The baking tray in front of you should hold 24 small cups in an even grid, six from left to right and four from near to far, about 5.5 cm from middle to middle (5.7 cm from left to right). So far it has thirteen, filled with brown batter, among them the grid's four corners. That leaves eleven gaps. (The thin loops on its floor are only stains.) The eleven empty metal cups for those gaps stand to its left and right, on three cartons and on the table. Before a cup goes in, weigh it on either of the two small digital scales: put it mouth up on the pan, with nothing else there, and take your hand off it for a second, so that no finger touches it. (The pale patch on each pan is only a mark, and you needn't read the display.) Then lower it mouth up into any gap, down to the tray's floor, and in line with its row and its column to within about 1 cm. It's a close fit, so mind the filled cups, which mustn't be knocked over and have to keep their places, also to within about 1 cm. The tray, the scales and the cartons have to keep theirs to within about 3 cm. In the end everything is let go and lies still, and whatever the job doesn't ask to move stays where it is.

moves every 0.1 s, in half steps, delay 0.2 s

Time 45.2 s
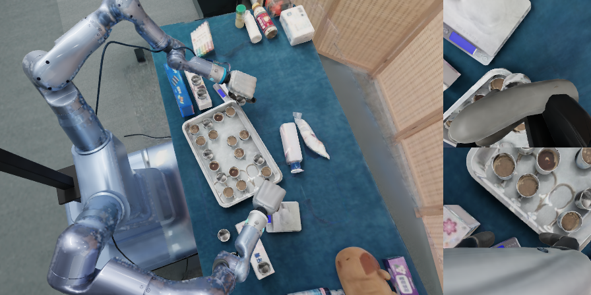C572 R534745278483598510541498591063e487649211 L517744373495598483596500474040e433647391

R499490438501508503500 L511500451500508500490
R502492420501512504500 L514500437500508500490
R500494449501508503500 L509502458
R499494451501508503500 L511502457501506498490
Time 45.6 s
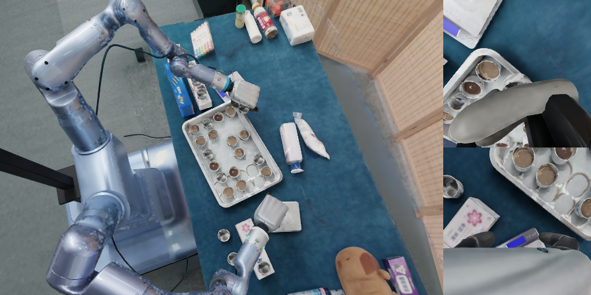C572 R534743266481597512546498589063e485646206 L519743363494598483595500470040e438647387

R499492438502508505500 L513504452501508498490
R502494420501510504500 L514504437500510500490
R500496447499506502500 L510504461
R500496449501508503500 L510506461500506500490
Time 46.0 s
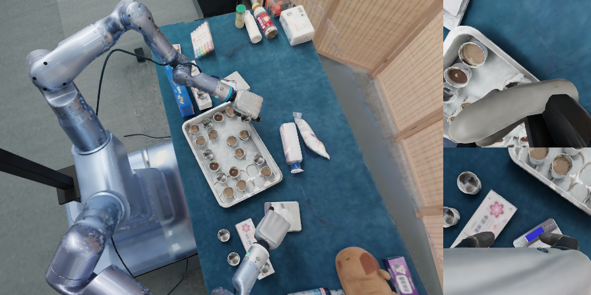C572 R534742255478596515551498586063e482644201 L522744354494598484594500465040e442647383

R499496438503510503500 L513510454500506500490
R502498418501512504500 L512512438500508500490
R500498449501506503500 L507508458
R501500451501506503500 L509510465500506500490
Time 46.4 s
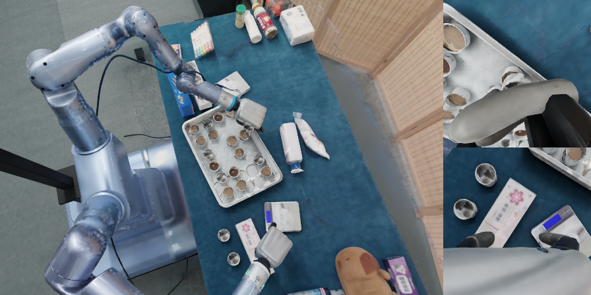C572 R534741243477596518557498582063e480644197 L524745345493598484592500461040e446648378

R498502448502508505500 L512512466
R498506442499508504500 L509514458502506501490
R497504456501506503500 L507514464
R496504469 L504510476500504500490
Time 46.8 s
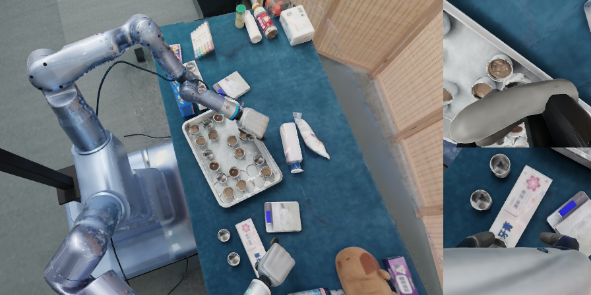C572 R534741232475595520561499579063e478645195 L526747337493598484591500458040e448651373

R496510475499502502500 L501512485
R498512482499502502500 L502514490
R498512482 L499514491
R497510486502502501500 L499512491
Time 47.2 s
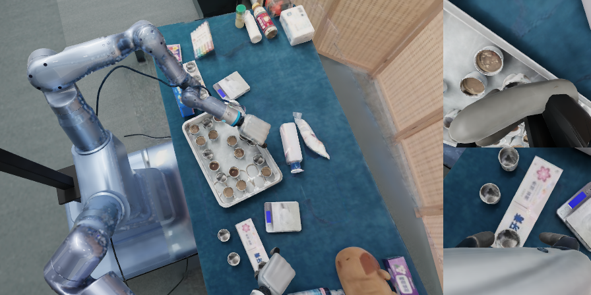C572 R534742226475595521563500578063e477647193 L527749333493598484590500456040e450653370

R497510486 L501510492502502501490
R497510486501504503500 L503510492
R497510486 L501512492
R500508489 L498510493
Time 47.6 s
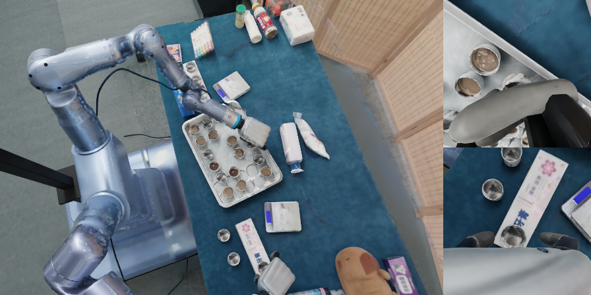C572 R534744224475594522564499577063e476649193 L527751331492598484590500456040e450655369

R499504496 L499506497
L500502500
hold
hold
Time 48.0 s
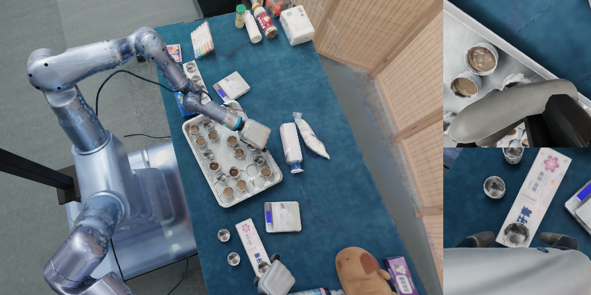C572 R534745222474594522565500576063e476651192 L528752331492598484590500456040e451656368

hold
R497510497 L496514499
R497518497 L495528496
R498520499 L494534498
R500518500 L498530499
R500514500 L500522500
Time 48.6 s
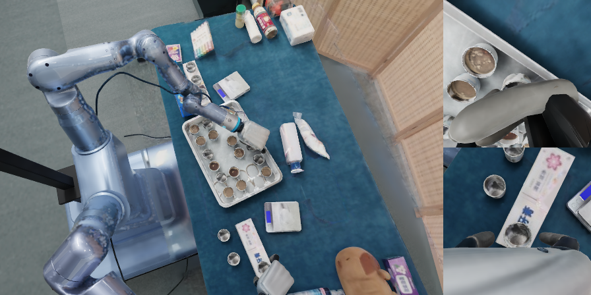C572 R534747222474594522565500576063e476653192 L527756330492599485590500455040e451659367

R498512499 L500516500
R498508499500500500460 L500508500498502499520
R498506499500500500460 L499504502498502499520
R500500500500500500478 L501502504500500500510
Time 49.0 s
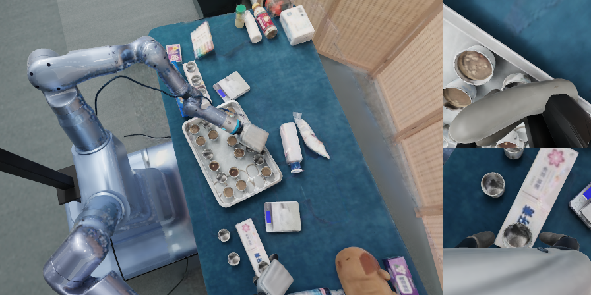C572 R534749222474594522565500576063e476655193 L527759330492599485590500456040e450663366

R500498500500500500490 L500498500
R504486506500500500490 L497482503
R507474509500500500490 L496464505
R522474527 L483456528498500499500
